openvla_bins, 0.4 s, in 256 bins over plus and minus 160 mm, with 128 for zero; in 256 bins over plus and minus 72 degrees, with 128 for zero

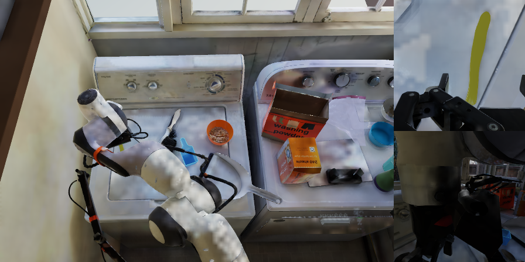R -336 54 1281, 5 48 88, -94 32 -12, 85. Camera 1239, 0 -47 -88

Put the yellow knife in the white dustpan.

125 127 150 129 128 128 123
